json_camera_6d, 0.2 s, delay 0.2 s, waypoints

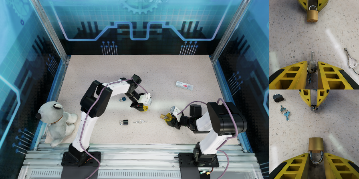R 196 175 993, -78 -5 62, 44 -75 50, 20. L 69 119 1015, 63 66 41, -43 74 -53, 14. Camera 938, -1 -55 -83
{"right": {"position": [0.196, 0.175, 0.993], "rotation": [-0.437, -0.664, -0.607, 0.440, -0.746, 0.500], "gripper": 0.020}, "left": {"position": [0.069, 0.119, 1.015], "rotation": [0.649, -0.157, -0.745, -0.426, 0.736, -0.526], "gripper": 0.014}}

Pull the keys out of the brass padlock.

{"right": {"position": [0.196, 0.175, 0.993], "rotation": [-0.438, -0.668, -0.602, 0.439, -0.743, 0.504], "gripper": 0.000}, "left": {"position": [0.072, 0.116, 1.013], "rotation": [0.630, -0.162, -0.760, -0.427, 0.745, -0.513], "gripper": 0.010}}
